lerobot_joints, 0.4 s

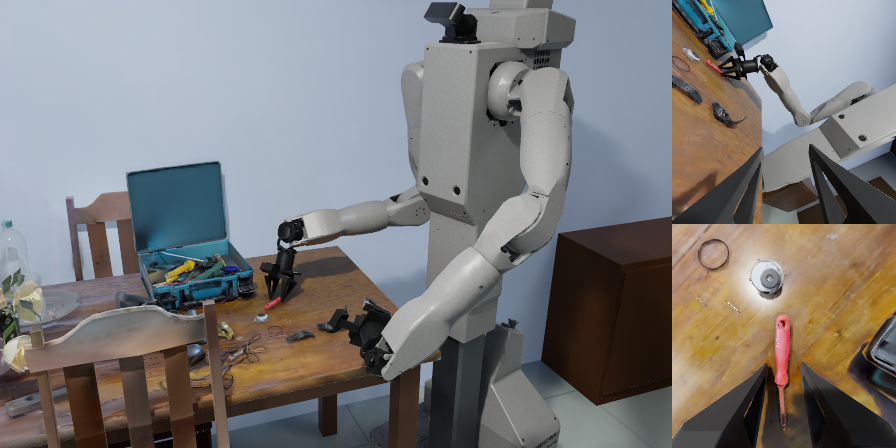R joints 8 -2 -20 91 47 -37 60, 471 -357 19, 40 18 -90, 40 -92 0, 39. L joints 56 32 -105 -50 84 20 100, 500 98 177, -48 -87 12, -35 31 89, 52. Torso joints -92. Base. Head -23 60. Camera 1379 1114 894, -58 -74 -34, -79 61 0
{"right_j1.pos": 7.7, "right_j2.pos": -1.8, "right_j3.pos": -20.1, "right_j4.pos": 91.2, "right_j5.pos": 47.0, "right_j6.pos": -37.5, "right_j7.pos": 59.8, "right_grip.pos": 44, "left_j1.pos": 56.3, "left_j2.pos": 31.9, "left_j3.pos": -104.7, "left_j4.pos": -49.7, "left_j5.pos": 84.2, "left_j6.pos": 19.9, "left_j7.pos": 99.5, "left_grip.pos": 58, "t1.pos": -91.8, "forward.pos": 0.0, "left.pos": 0.0, "turn_left.pos": 0.0, "pan.pos": -23.5, "tilt.pos": 59.9}

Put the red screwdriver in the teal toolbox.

{"right_j1.pos": 7.6, "right_j2.pos": -1.6, "right_j3.pos": -20.1, "right_j4.pos": 90.8, "right_j5.pos": 47.0, "right_j6.pos": -37.1, "right_j7.pos": 59.6, "right_grip.pos": 0, "left_j1.pos": 56.3, "left_j2.pos": 31.9, "left_j3.pos": -104.7, "left_j4.pos": -49.7, "left_j5.pos": 84.2, "left_j6.pos": 19.9, "left_j7.pos": 99.5, "left_grip.pos": 60, "t1.pos": -91.8, "forward.pos": 0.0, "left.pos": 0.0, "turn_left.pos": 0.0, "pan.pos": -23.4, "tilt.pos": 59.8}
